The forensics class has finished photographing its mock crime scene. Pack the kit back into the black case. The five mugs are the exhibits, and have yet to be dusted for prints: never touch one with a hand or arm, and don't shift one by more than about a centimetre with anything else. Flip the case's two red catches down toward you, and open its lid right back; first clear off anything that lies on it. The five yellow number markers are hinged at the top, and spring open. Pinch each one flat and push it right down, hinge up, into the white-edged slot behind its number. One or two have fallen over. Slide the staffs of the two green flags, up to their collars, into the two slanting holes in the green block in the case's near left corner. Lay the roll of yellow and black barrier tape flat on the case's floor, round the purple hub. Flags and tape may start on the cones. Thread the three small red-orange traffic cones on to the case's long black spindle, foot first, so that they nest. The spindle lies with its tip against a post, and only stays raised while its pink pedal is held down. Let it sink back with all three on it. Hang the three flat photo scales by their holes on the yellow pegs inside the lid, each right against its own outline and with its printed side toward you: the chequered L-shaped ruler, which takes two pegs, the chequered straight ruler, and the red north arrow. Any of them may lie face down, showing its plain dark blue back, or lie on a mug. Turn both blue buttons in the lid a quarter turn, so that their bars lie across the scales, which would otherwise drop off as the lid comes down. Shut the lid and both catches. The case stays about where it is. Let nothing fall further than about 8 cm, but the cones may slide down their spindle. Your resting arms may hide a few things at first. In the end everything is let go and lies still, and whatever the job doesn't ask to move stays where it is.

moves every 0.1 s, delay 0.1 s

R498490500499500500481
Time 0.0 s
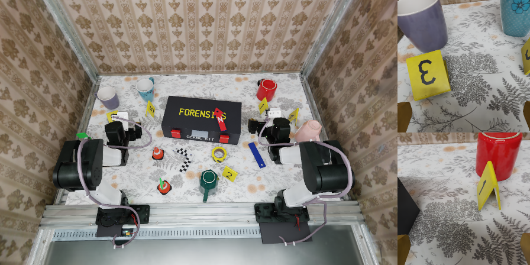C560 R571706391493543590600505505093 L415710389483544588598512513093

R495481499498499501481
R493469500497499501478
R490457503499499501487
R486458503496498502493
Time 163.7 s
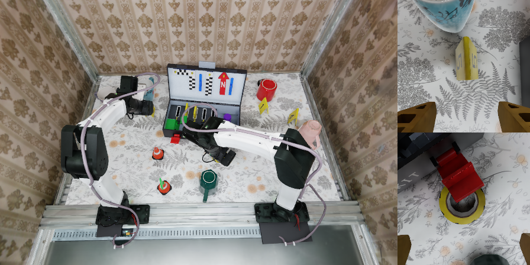C560 R518702350521594527577501437092 L437699401506585552599499490050

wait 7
R502512505
R504523509
R505531513
R500530517502500502500
R498527519502500503500
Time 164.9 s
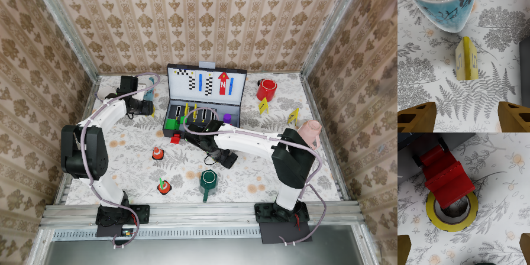C560 R521708349524594525577498436092 L437699401506585552599499490050

R495521517502499503500
R495519515502498503500
R495518514502498502500
R497518513
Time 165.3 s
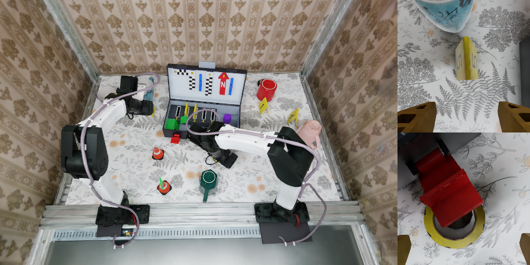C560 R521713351522594526577500436092 L437699401506585552599499490050

R498518512
R498515511
R498515511
R498515512
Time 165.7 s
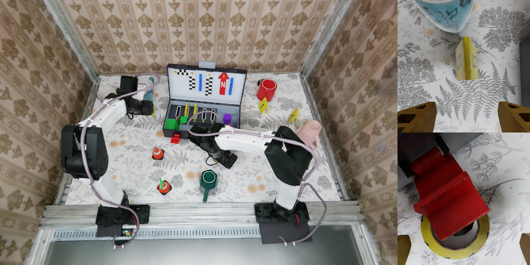C560 R522715352522594526577500436092 L437699401506585552599499490050

R499516511
R499513510
R498511509
R497508509
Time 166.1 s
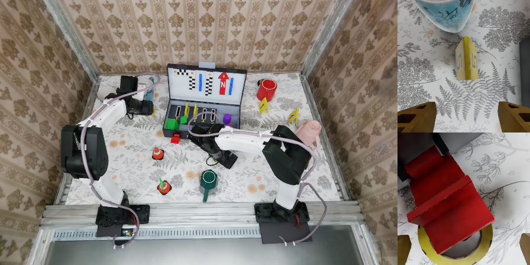C560 R522717353522594526577500436092 L437699401506585552599499490050

R497508509
R498508509
R498508509
R498506507
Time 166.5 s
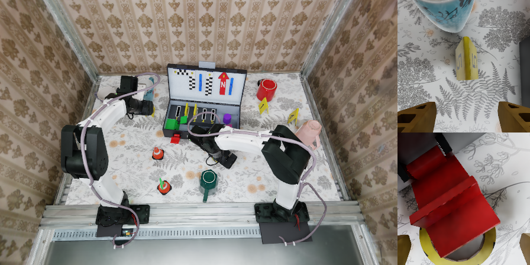C560 R522719354522594526577500436092 L437699401506585552599499490050

R498503505
R498501503
hold
hold
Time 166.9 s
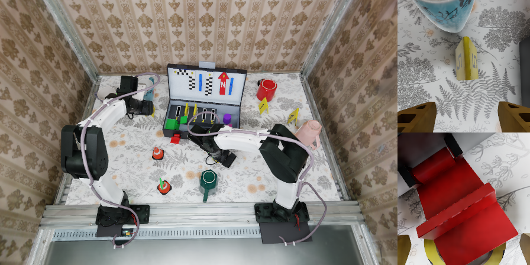C560 R521720355520594527578501437092 L437699401506585552599499490050

hold
hold
hold
R501499500500501500464
R501499500500501500464
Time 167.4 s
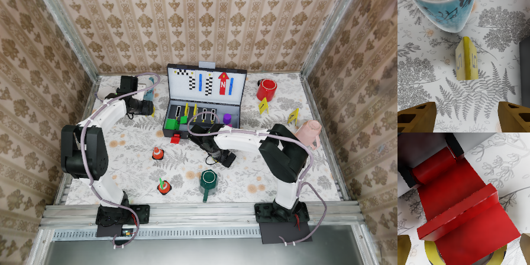C560 R521720355521594527578501437075 L437699401506585552599499490050

R501499500500500500481
R501499500500500500492
R501499500500500500492
R500499500500500500492
R500499499
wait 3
R502494497
R504489495
R511487487
R519485479
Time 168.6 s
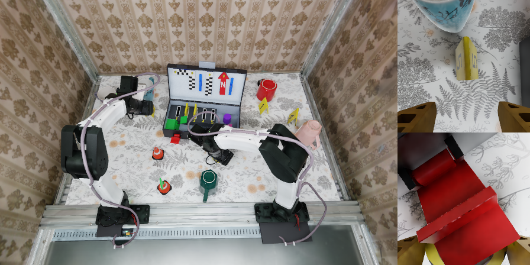C560 R522720355521594527577501437065 L437699401506585552599499490050

R525482473
R524480472
R518475477
R520473476498501497490
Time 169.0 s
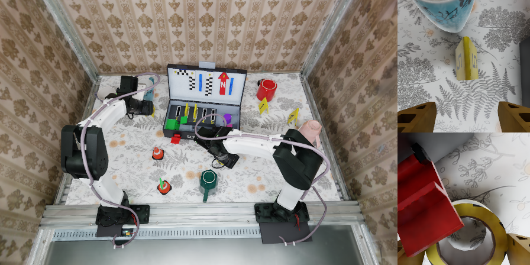C560 R526715350517594529578505438065 L437699401506585552599499490050

R520466480497502496490
R514460485498501497490
R508451495
R502442503
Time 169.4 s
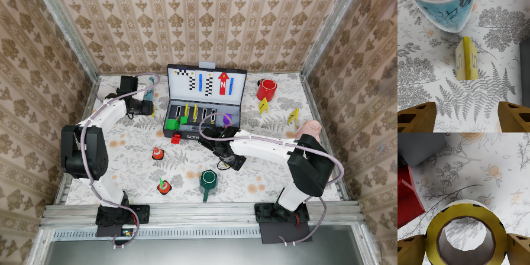C560 R531707346522594526577499437065 L437699401506585552599499490050

R503446510
R506453513
R511463522499500499490
R510470530
